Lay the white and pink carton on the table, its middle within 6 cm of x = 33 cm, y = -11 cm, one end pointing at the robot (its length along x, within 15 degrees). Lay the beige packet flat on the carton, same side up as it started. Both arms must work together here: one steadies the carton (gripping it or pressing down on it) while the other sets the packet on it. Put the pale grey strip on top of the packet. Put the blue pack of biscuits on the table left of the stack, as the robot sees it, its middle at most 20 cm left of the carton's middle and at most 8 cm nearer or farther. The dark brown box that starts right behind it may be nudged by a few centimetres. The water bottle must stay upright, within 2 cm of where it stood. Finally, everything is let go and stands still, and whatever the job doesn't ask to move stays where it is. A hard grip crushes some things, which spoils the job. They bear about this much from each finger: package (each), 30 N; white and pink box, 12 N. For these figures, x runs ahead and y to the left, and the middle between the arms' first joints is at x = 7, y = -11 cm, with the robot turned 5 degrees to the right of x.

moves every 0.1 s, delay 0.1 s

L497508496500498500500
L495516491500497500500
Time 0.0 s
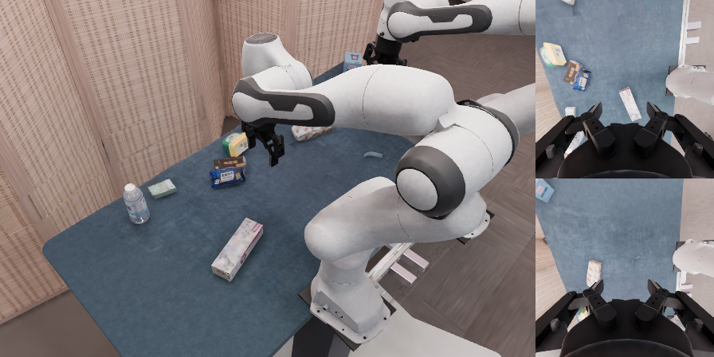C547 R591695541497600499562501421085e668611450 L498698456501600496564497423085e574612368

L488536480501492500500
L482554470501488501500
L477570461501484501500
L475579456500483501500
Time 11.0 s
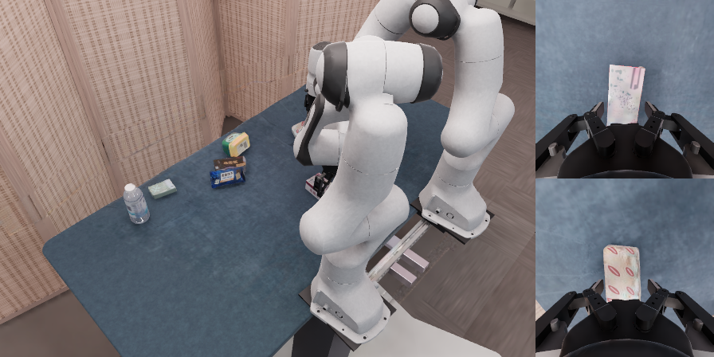C547 R547763565501600499540499408085e611619512 L551757483500600499570501572078e552605414

R494509505 L485464520
R494507505 L486473522
R494507505 L487482521
R494507505 L492492515500500497500
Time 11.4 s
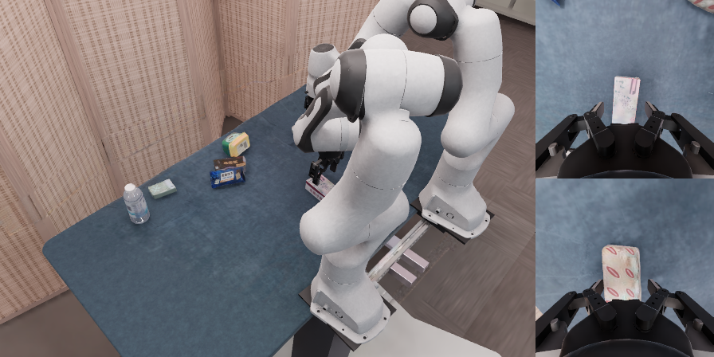C547 R547764565501600500540499408085e610620513 L546747488497600500570502571078e556604405

R495506505 L496498509500500497500
R496505504 L500501505500500497500
R497504503 L501502504499500497500
R499502501 L501502504499500497500
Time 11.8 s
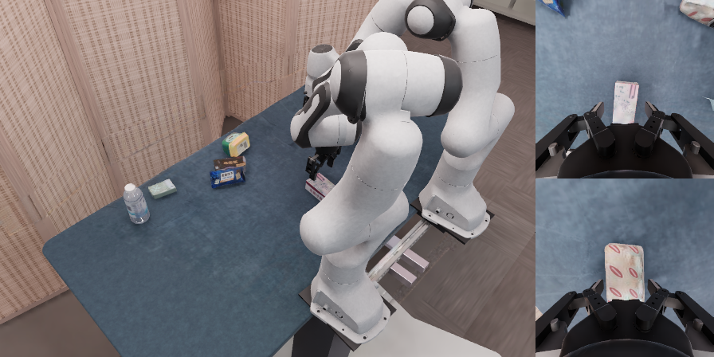C547 R546765566501600500541499409085e609621514 L545746489497600501570501572078e556604405

L501502504500500497500
L502502504
R501498499 L503503503
R501498499 L503503503
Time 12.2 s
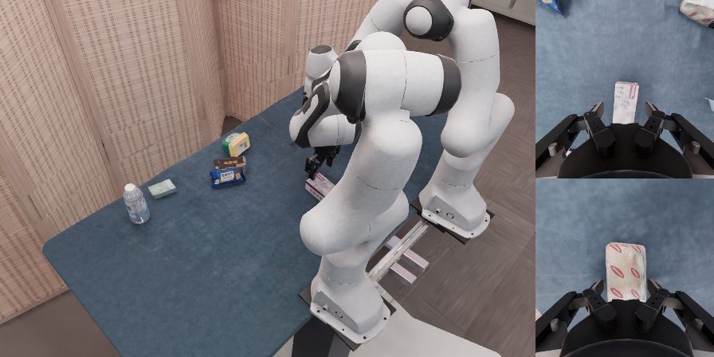C547 R546766566500600499541499409085e609622514 L545746489499600500570500572078e555604406

R501498499 L503502502
R501498499 L503501502
R501498499 L502500501
R501498499
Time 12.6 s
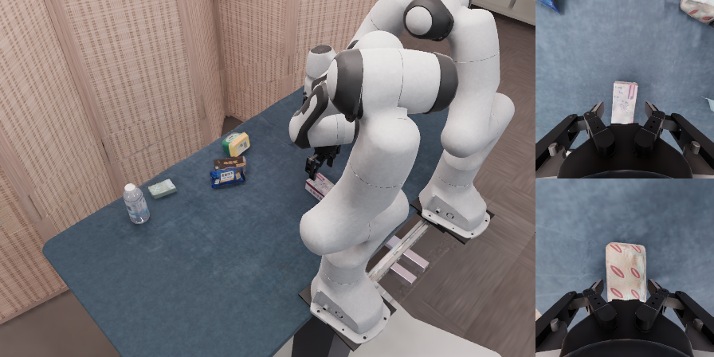C547 R546766566500600499541499409085e609622514 L546747490500600500570500572078e555604407

R501498499
R501498499
R501498499
R501498499500500500477 L499500500500500500460
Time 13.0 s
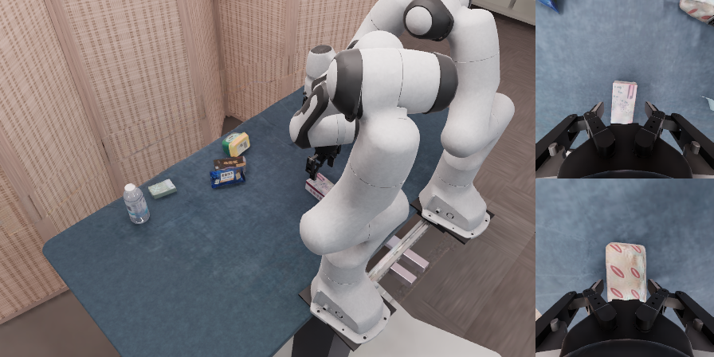C547 R546766566500600499541499409085e609622514 L546747490500600500570500572078e555604407

R501498499500500500477 L500500500500500500460
R501498499500500500480 L499502500502501496460
R501499499500500500489 L499503501504502491460
R502500498 L496505502509504481460
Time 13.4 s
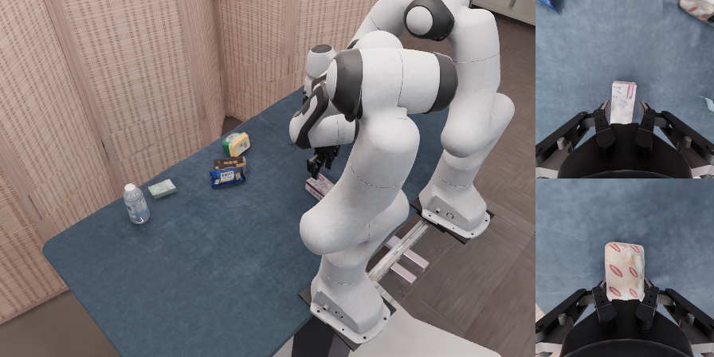C547 R545765567500600500541500409062e609621514 L546747491504600502570496571047e554604407

R502501498 L494508501513505472460
R502495498 L492510502517506465462
R502490498 L492511503520507461471
R505481493500496500500 L494512504520508461481e467508536
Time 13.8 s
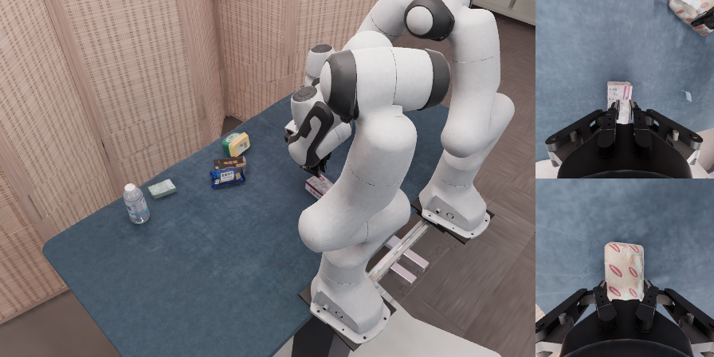C547 R546765566500600500541500409062e610621513 L544749490530595513567470568010e550604409

R508473488500492500500 L497512509520508462490e463512543
R519471473499481500500 L497514513517506471500e466513544
R529472458499471499500 L497519513511504482500
R540476445499463499500 L500520511505503491500
